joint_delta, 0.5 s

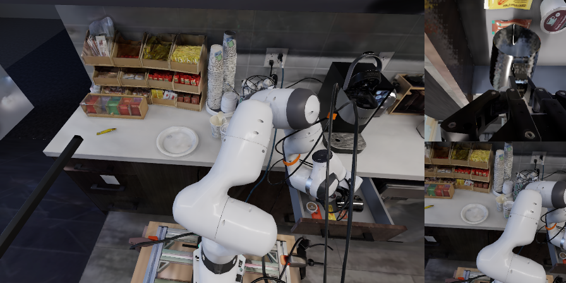R joints -15 53 -38 -127 8 197 48, 314 -557 -16, -1 -63 -78, 100 0 -1, 15. Camera -204 2 852, 67 8 -74, 12 -99 0

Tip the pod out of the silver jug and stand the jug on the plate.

R168297770616444104307485
